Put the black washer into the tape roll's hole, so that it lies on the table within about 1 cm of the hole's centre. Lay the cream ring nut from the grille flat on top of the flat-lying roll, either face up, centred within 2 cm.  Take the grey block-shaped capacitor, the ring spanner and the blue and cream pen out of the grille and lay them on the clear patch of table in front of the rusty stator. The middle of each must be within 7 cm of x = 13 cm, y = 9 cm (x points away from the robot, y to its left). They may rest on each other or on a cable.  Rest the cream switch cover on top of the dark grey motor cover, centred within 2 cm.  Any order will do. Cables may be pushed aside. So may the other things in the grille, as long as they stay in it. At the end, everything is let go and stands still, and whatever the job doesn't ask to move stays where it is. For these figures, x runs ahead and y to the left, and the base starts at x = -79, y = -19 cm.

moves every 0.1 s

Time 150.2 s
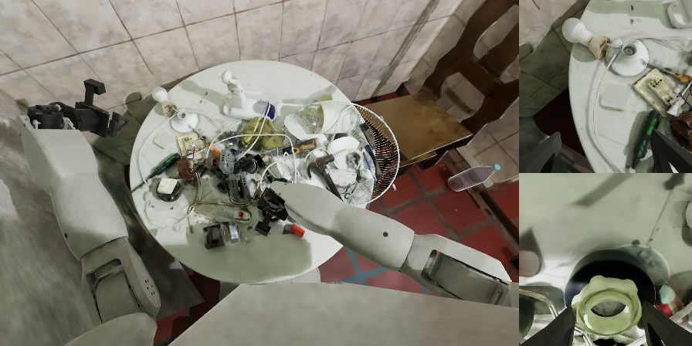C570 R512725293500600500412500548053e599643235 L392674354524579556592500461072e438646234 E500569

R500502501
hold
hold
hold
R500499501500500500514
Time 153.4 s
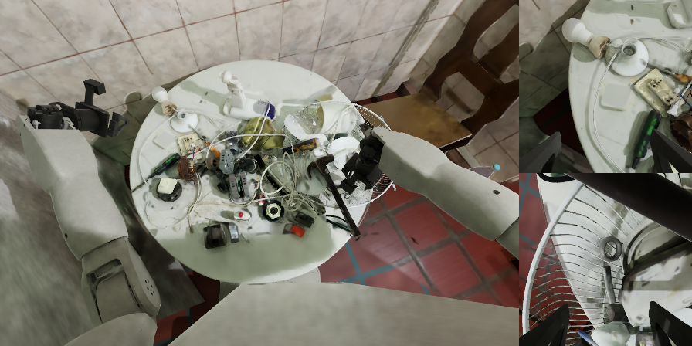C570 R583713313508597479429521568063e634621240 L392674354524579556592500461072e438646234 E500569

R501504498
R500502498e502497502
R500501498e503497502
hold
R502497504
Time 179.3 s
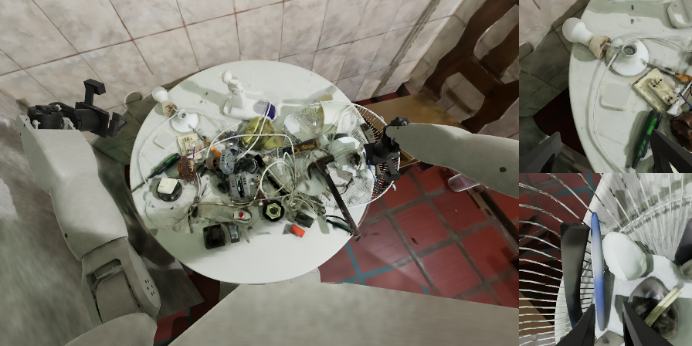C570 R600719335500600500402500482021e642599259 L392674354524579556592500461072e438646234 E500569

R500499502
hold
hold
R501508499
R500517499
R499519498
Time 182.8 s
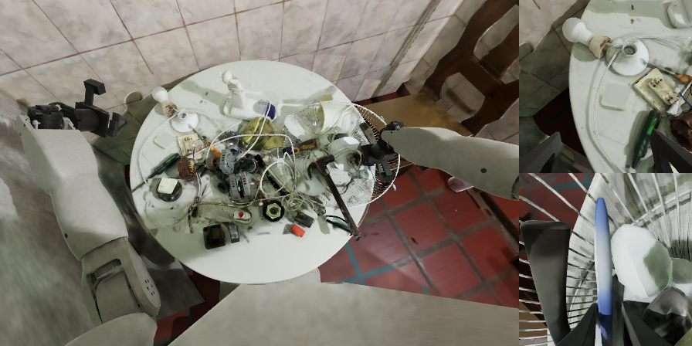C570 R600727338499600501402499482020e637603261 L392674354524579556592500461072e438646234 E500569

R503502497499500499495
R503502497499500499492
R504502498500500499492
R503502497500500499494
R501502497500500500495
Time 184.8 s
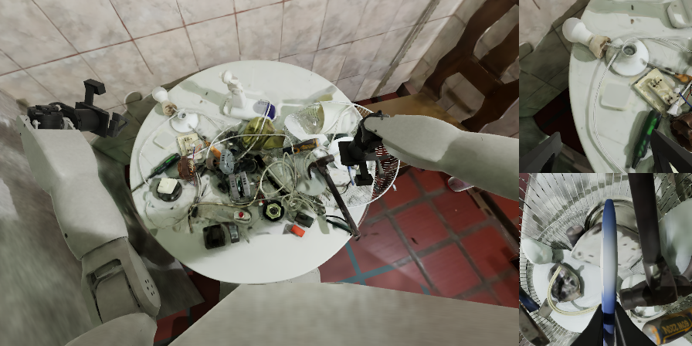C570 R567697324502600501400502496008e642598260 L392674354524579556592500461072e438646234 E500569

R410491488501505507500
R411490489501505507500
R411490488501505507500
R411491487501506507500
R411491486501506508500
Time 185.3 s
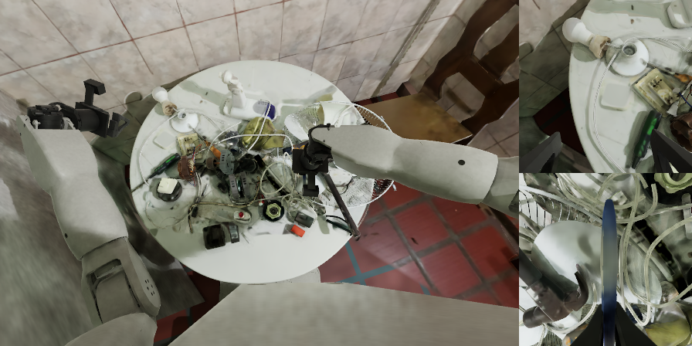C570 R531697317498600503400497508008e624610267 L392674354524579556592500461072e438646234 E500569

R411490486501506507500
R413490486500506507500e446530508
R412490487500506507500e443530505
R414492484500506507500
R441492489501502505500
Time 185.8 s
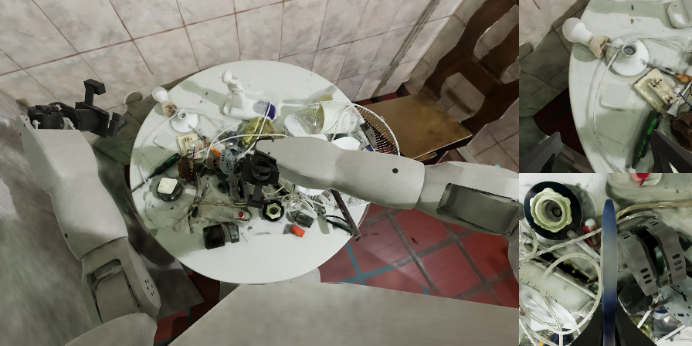C570 R496697309492600503402492519008e601623270 L392674354524579556592500461072e438646234 E500569

R443492492501502505500
R462492499501503504500
R451494497501504504500
R457491496501503505500
R447502495501503505500
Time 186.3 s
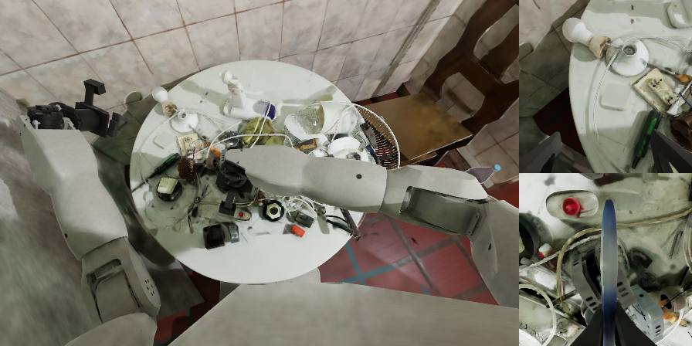C570 R479699306491600504403491524008e586628270 L392674354524579556592500461072e438646234 E500569

R459502497501502505500
R453509497500503504500
R461502496500501504500
R456520499501501504500
R450535499501500505500e450511487
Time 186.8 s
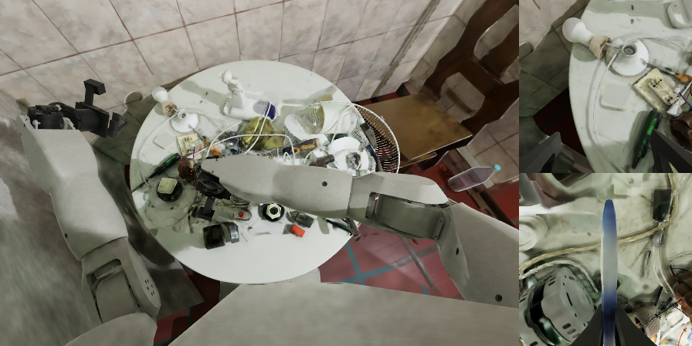C570 R464710305490599506405488527008e571632268 L392674354524579556592500461072e438646234 E500569

R457544500
R461538493499500503500
R472523498500500503500
R480513503500500503500
R486505506500500504500
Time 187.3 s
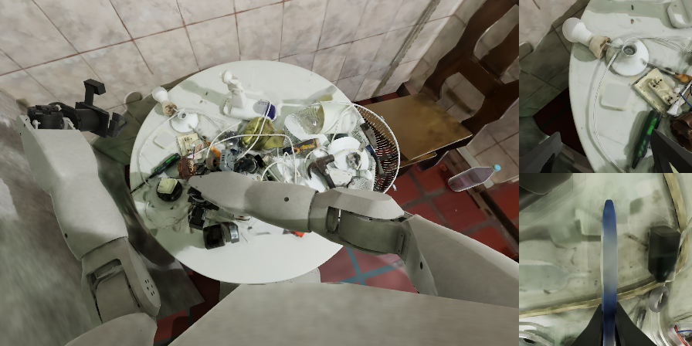C570 R454729301490599504404489527008e554635261 L392674354524579556592500461072e438646234 E500569

R489502507501501503500
R490498506501501503500
R488496505501501504500
R486493504501500504500
R486492504500500504500
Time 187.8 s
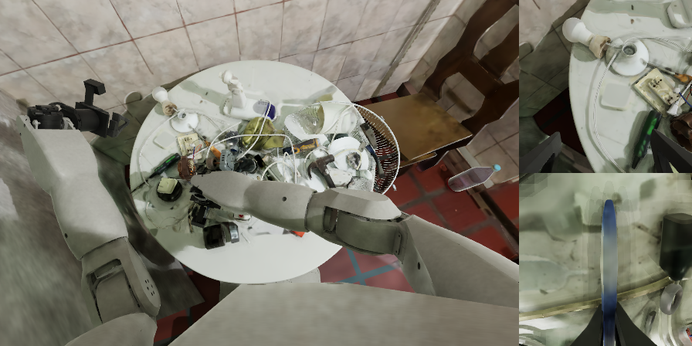C570 R456732303491600505404490528008e553635261 L392674354524579556592500461072e438646234 E500569

R486492503500500505500
R486492503501500505500
R487492503501501505500
R486492503501501505500
R491494503
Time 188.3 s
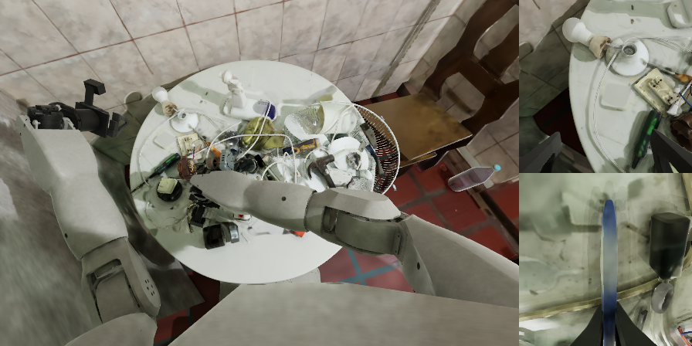C570 R454731303488599505405487527008e552635261 L392674354524579556592500461072e438646234 E500569

R495496502
R497496501
R499497502
R500498502
hold
hold
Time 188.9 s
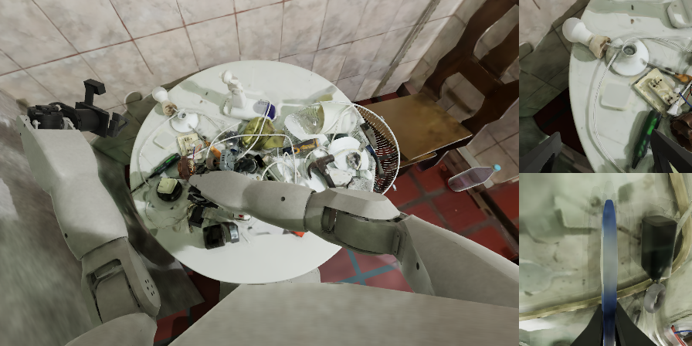C570 R453731303488599506405487527008e552635261 L392674354524579556592500461072e438646234 E500569

R500500500500500500518
R500500500500500500518
R500500500500500500512
hold
hold
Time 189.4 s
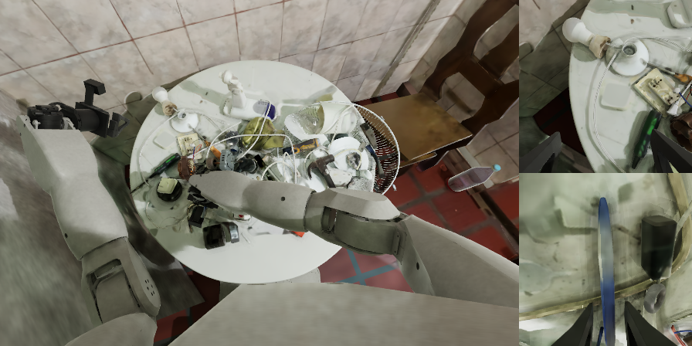C570 R453731303488599506405487527025e552635261 L392674354524579556592500461072e438646234 E500569

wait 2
R500484500
R500469500
R503453502
R512447507
R517453507
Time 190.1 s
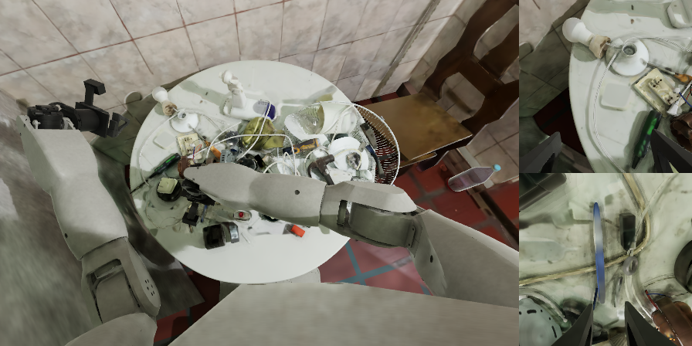C570 R453711302487599505405486527025e560633265 L392674354524579556592500461072e438646234 E500569

R519461506
R515472503
R511480502
R507487501
R505490501
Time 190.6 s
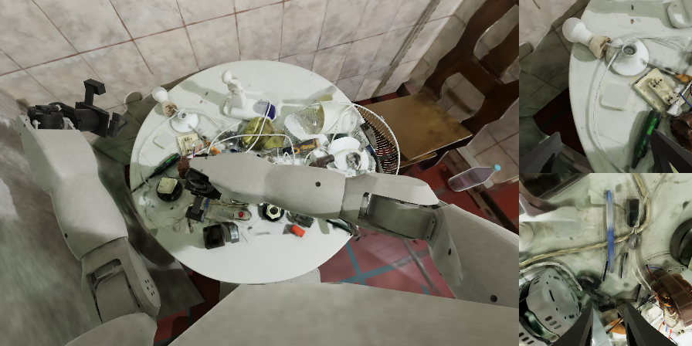C570 R459700303487599505405486527025e568631268 L392674354524579556592500461072e438646234 E500569

R503492502
R504495503
R503498502
R502499501
R502500501
hold
R502500501
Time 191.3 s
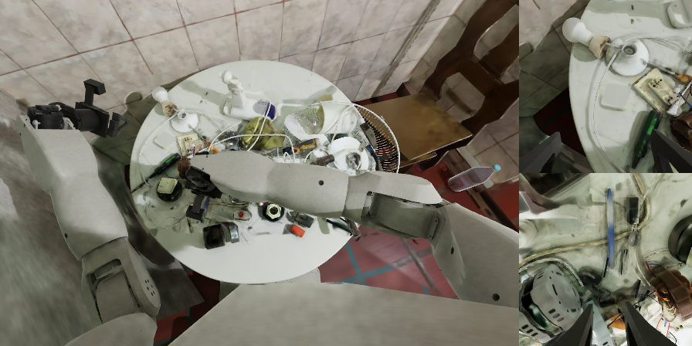C570 R459698303487599506405486528025e570631269 L392674354524579556592500461072e438646234 E500569

hold
hold
hold
hold
hold
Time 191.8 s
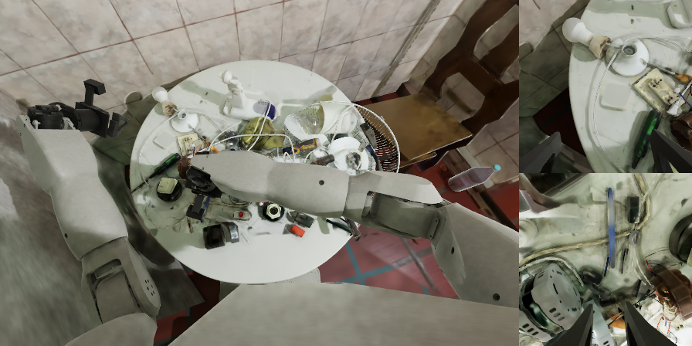C570 R460698303487599506405486528025e570631269 L392674354524579556592500461072e438646234 E500569

hold
hold
hold
hold
hold
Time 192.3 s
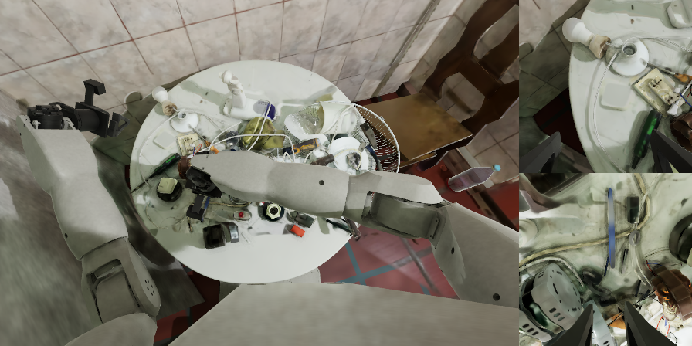C570 R460698303487599506405486528025e570631269 L392674354524579556592500461072e438646234 E500569

hold
hold
hold
hold
hold
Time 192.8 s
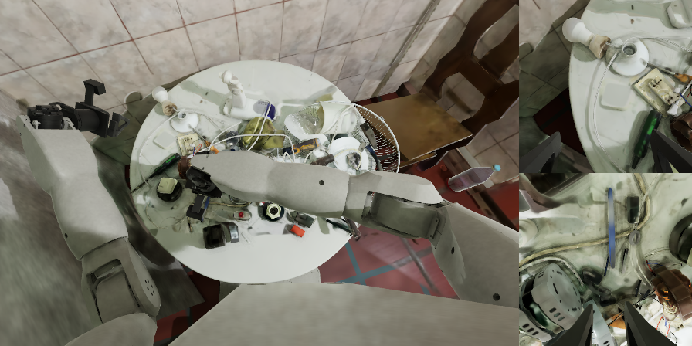C570 R460698303487599506405486528025e570631269 L392674354524579556592500461072e438646234 E500569

done
